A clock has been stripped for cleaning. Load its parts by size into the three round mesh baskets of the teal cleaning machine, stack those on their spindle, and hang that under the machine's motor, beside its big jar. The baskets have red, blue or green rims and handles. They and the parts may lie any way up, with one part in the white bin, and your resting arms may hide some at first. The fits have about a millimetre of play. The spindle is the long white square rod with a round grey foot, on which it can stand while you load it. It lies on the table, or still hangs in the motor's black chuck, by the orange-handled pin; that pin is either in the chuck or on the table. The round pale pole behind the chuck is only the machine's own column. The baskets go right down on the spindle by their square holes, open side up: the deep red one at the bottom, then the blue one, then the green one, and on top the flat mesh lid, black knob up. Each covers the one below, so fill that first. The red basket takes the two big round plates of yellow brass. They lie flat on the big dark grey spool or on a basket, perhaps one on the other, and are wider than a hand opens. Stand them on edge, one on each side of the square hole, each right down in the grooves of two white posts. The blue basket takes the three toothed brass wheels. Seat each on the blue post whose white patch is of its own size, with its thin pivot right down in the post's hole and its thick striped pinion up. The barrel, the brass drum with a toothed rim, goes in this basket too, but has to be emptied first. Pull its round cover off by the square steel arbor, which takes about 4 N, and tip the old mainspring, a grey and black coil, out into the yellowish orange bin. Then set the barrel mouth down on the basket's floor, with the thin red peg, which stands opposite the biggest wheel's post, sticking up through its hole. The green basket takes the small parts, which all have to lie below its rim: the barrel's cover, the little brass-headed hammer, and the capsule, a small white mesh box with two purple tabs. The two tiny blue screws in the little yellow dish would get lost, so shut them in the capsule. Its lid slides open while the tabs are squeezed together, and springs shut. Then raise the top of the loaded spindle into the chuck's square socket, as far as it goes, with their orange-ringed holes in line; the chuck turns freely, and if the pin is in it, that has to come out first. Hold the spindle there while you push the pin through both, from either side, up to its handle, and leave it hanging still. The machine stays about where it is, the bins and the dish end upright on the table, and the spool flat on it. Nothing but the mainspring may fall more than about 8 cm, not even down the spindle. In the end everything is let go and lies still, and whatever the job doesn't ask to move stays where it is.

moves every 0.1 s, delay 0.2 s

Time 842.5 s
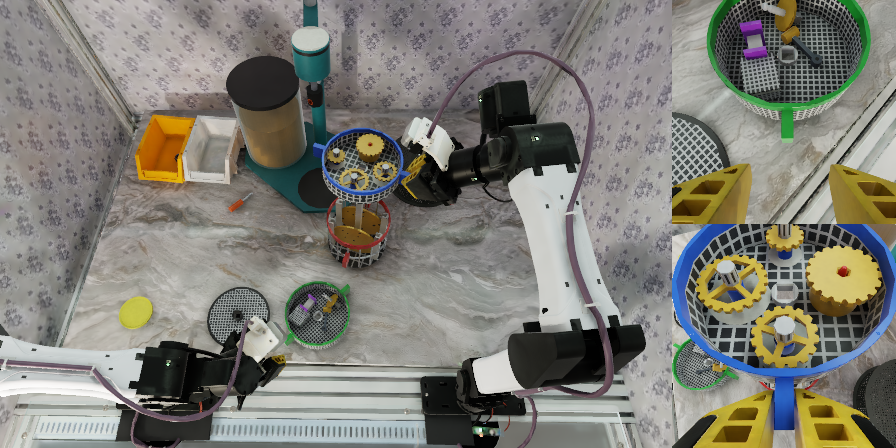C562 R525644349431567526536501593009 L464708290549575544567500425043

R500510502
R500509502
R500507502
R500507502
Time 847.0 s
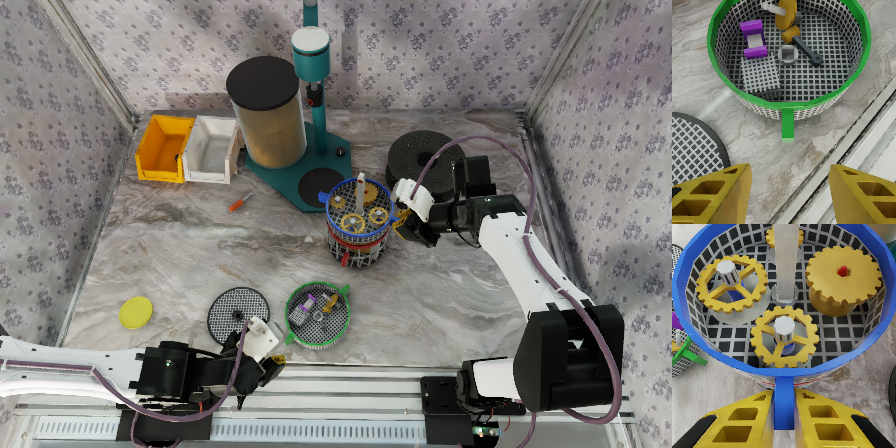C562 R525684349432568527535499594009 L464708290549576544567500425043

R499509499
R499507499497500500491
R499506499497500500491
R499506499497500500491
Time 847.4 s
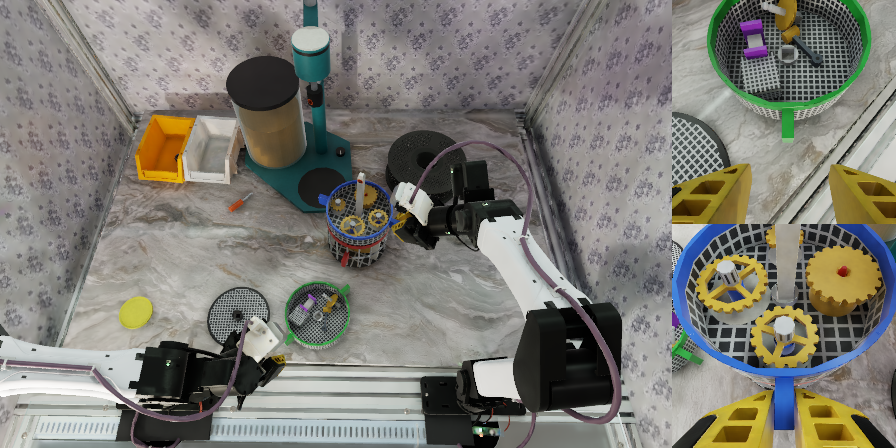C562 R525685349431568527535498594009 L464708290549576544567500425043

R499506499497500500491
R499506499497500500491
R499506499497500500491
R499506499497500500491
R499505499
R499504499
R499502499
hold
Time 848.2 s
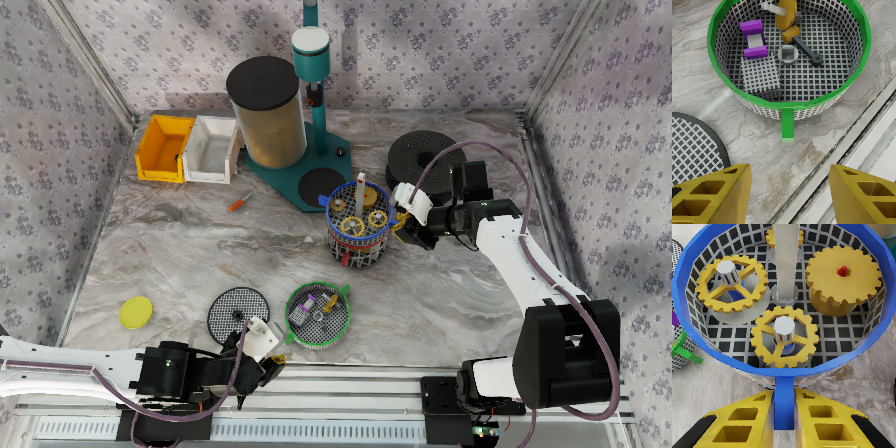C562 R525686349432568526535499594009 L464708290549576544567500425043

hold
R500500499499500500514
R500500499499500500514
R500500499499500500512
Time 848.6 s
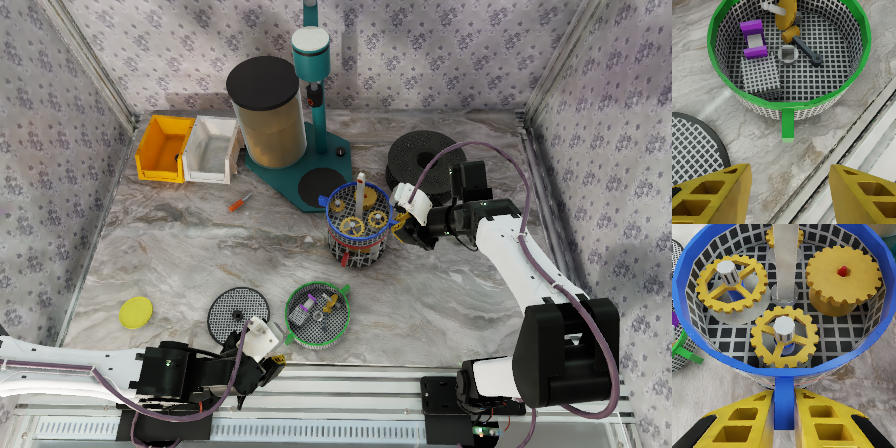C562 R525687349432568526535500594010 L464708290549576544567500425043

hold
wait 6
R506492495 L508499501500501498500
R510484490498500500500 L515498502501502495500
R515477488 L517503505501502495500
